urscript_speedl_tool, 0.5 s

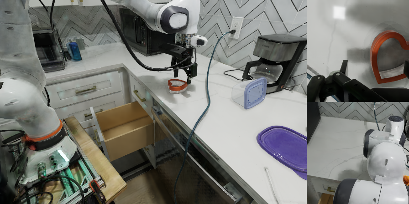R 133 345 677, 0 100 -1, -55 1 83, 87. Camera 418, -1 57 82, 100 2 0

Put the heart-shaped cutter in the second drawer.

speedl(in_tool([0.001, 0.000, 0.000, 0.00, 0.00, 0.00]), a=5)
rq_move(1)
